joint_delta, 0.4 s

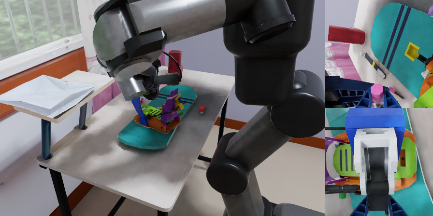R joints -63 -33 47 -55 -89 88 -134, 379 -76 126, -32 40 -86, 88 -22 -43, 20. L joints -67 55 -95 -98 5 -19 110, 337 -33 167, 5 -89 -45, -32 42 -85, 11. Camera -64 816 601, 35 -79 -50, -91 -41 0

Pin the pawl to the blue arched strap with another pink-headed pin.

R499500500503499500499494 L497485497528500487496489
